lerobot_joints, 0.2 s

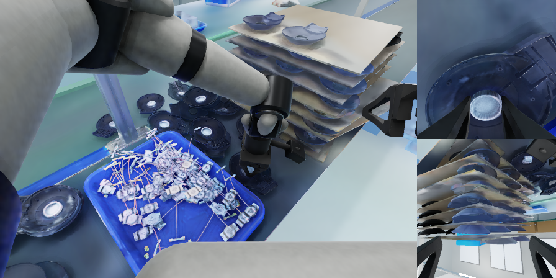R joints 51 72 126 -142 7 -67 -67, 324 -243 262, 77 4 -63, -3 100 4, 89. L joints -91 9 -97 -96 48 51 -33, 390 -55 19, 0 0 -100, -98 21 0, 31. Torso joints 480. Base. Camera 64 60 466, 70 -1 -72, 0 -100 0
{"right_j1.pos": 51.1, "right_j2.pos": 72.1, "right_j3.pos": 125.5, "right_j4.pos": -142.1, "right_j5.pos": 6.7, "right_j6.pos": -66.7, "right_j7.pos": -67.2, "right_grip.pos": 99, "left_j1.pos": -91.4, "left_j2.pos": 8.8, "left_j3.pos": -96.9, "left_j4.pos": -96.0, "left_j5.pos": 48.4, "left_j6.pos": 51.2, "left_j7.pos": -33.0, "left_grip.pos": 34, "t1.pos": 480.0, "forward.pos": 0.0, "left.pos": 0.0, "turn_left.pos": 0.0}

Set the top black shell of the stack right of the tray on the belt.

{"right_j1.pos": 51.1, "right_j2.pos": 72.1, "right_j3.pos": 125.5, "right_j4.pos": -142.1, "right_j5.pos": 6.7, "right_j6.pos": -66.7, "right_j7.pos": -67.2, "right_grip.pos": 99, "left_j1.pos": -91.4, "left_j2.pos": 8.8, "left_j3.pos": -96.9, "left_j4.pos": -96.0, "left_j5.pos": 48.4, "left_j6.pos": 51.5, "left_j7.pos": -32.8, "left_grip.pos": 20, "t1.pos": 480.0, "forward.pos": -0.1, "left.pos": 0.1, "turn_left.pos": 0.0}
